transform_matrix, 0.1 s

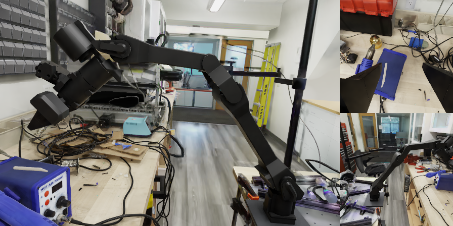R 590 85 241, 74 5 -68, 12 -99 5, 71. Camera 285 562 381, 4 -98 -21, -100 -6 6
matrix: 0.667 0.119 0.736 0.590 0.117 -0.992 0.054 0.085 0.736 0.050 -0.675 0.241; gripper: 0.071

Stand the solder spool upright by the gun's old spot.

matrix: 0.667 0.121 0.735 0.592 0.124 -0.991 0.050 0.078 0.734 0.057 -0.676 0.235; gripper: 0.073
